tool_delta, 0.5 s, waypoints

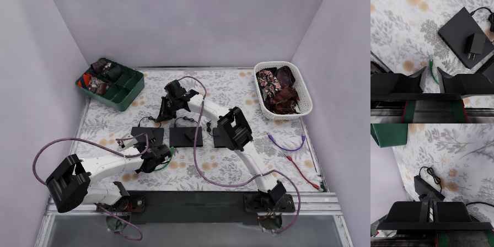R -149 899 573, -69 71 14, 72 68 13, 0. L -221 901 357, -49 71 50, 70 -2 71, 30. Camera 950, -2 85 52, 100 2 0

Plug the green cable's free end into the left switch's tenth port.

R500502501500500499500 L501497501501500502500
